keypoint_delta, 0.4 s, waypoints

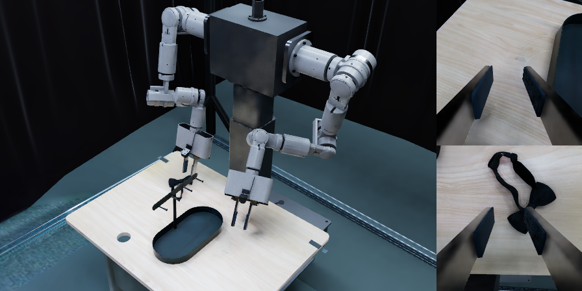R -117 1201 1570, -17 97 -20, -76 1 65, 36. L 75 1198 1262, -24 74 -63, -93 0 36, 36. Base. Camera 1276, 0 56 83, 100 0 0

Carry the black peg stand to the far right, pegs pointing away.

R501499499496501503503500498 L500499500504501500496501503 B498480500
